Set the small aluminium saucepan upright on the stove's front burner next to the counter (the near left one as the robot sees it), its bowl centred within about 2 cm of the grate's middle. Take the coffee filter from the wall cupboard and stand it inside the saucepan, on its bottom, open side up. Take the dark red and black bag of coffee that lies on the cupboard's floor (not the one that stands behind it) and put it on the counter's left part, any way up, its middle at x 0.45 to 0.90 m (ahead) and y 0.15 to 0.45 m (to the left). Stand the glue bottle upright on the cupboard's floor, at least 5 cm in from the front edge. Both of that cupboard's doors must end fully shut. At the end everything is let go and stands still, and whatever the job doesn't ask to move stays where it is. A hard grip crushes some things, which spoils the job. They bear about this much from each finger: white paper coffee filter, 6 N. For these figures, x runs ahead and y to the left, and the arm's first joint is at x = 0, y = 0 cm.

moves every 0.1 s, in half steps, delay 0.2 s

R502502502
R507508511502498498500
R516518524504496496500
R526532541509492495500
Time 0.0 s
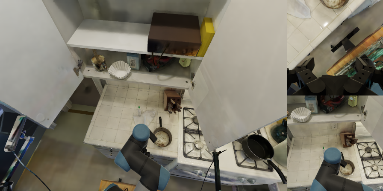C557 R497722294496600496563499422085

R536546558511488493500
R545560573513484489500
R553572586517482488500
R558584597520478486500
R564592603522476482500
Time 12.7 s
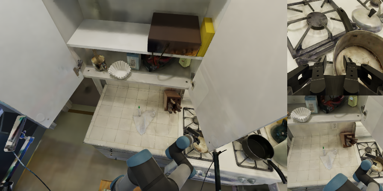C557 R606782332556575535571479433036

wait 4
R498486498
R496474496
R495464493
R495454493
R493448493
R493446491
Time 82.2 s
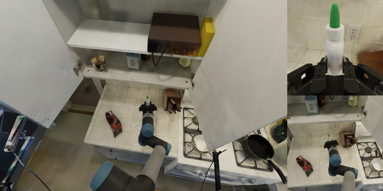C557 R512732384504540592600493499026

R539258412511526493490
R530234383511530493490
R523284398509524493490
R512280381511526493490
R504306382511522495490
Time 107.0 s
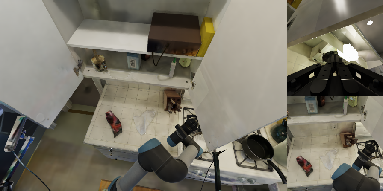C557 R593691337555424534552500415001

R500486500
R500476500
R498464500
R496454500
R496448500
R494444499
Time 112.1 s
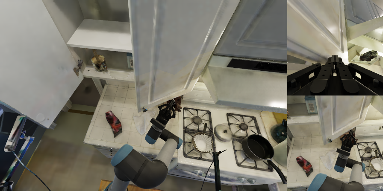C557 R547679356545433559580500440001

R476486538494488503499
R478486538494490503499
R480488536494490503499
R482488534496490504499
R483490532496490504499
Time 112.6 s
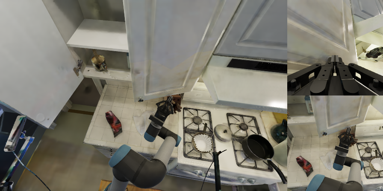C557 R544678362543437564583500444001

R485490529496492504499
R487492527496492504499
R487494525496494502499
R488494523496494502499
R490496521496494502499
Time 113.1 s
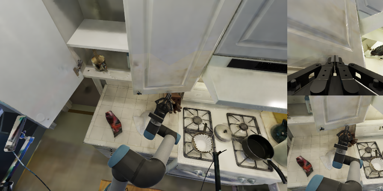C557 R542677366542439567585500447001

R490496519496494502499
R490498519498494502499
R490498517498494502499
R492498515
R492500515
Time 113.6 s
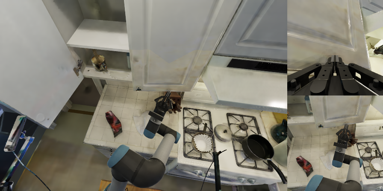C557 R542677369541441569586500449001

R493500511
R493500511498496502499
R493500511496496502499
R493500511496496502499
R493500511496494502499
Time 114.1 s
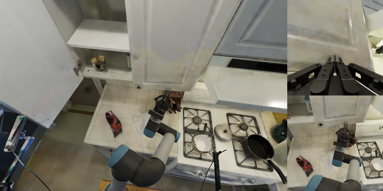C557 R541676371540441570587500450001

R493498509
R493496507
R493494505
R496494504
R496494504
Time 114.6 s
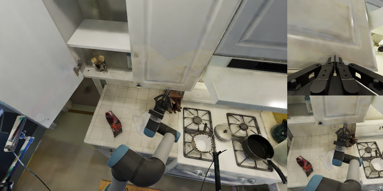C557 R541677372540443572588500452001

R496496504
R495496506
R497498506
R497498506
R497500506
R497502506
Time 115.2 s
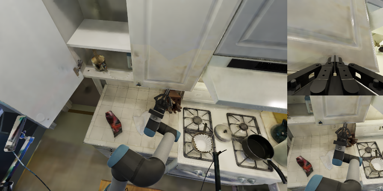C557 R541676373539443572588500452001

R497502506
R497502506
R497502506
R497502506
R497502506
R497502506
R497502506
R497502506
R497502506
R497502506
R497502506
R497502506
R465506506502494498499
R383516506509482495499
R279530495519466488499
R294528492517468490499
R236540470524458486499
R298532471519468490499
R278538455521464490499
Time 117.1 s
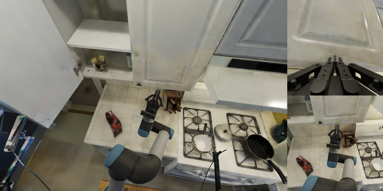C557 R522678373530437571592499461001

R306534452519470492499
R353528461515476494499
R402520472511484495499
R445514484504492498499
R473508491
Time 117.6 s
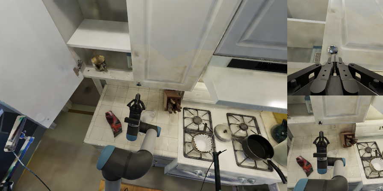C557 R492683367515428568597498476001

R486506497
R492506499
R496504500
hold
hold
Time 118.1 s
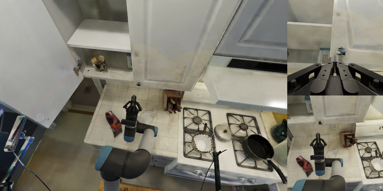C557 R487684366513427567598498479001

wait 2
R481500510502494500499
R422502534502482500499
R333504563504462500499
R226508584504442500499
R255508571504448500499
R176514563504436502499
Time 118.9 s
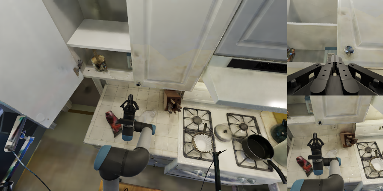C557 R479684369509427568599498485001

R248510540504452502499
R176516522504440502499
R248512508504454502499
R182518485504442502499
R257514481504456502499
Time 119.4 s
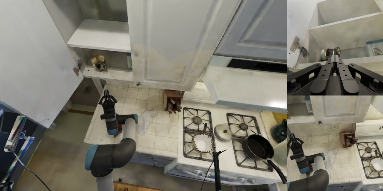C557 R436686378490426566599499515001

R213518456504448502499
R285514459502460502499
R273516444502458502499
R309514444502464502499
R358510457502474500499
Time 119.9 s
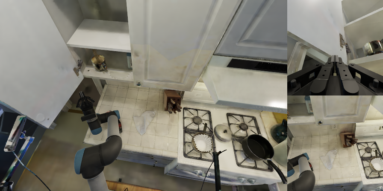C557 R396689375475424560592500539001

R407506470502484500499
R448502482502490500499
R475500491
R488500497
R494500497
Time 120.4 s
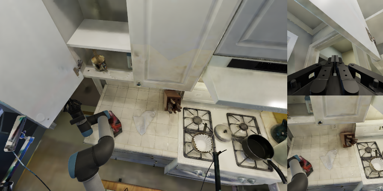C557 R377691369468424556587500550001

hold
hold
hold
hold
hold
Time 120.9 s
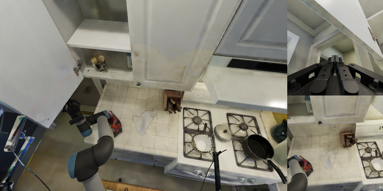C557 R375691369467424555586500551001

R500488502
R500476502
R498464504
R498454504
R498446502
R498442500
R498440500
R498440500500498500499
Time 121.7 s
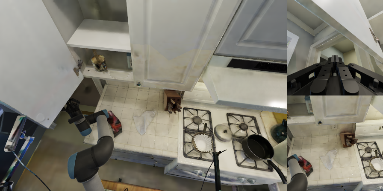C557 R375687370467424556586500551001

R511452495500500500499
R523464490500502500499
R534474485
R544482482500506500499
R544486482500506500499
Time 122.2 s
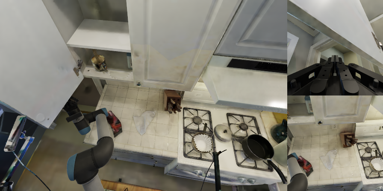C557 R375681370467424556586500551001

R546488481500508500499
R548488481500508500499
R550490481502508500499
R552488481502508500499
R548488481502508500499
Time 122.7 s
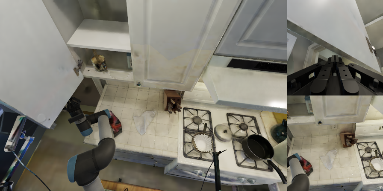C557 R381680368468425558587500549001

R550488485502508500499
R552488487500508500499
R553488490500510502499
R555488492500510502499
R557488492502510502499
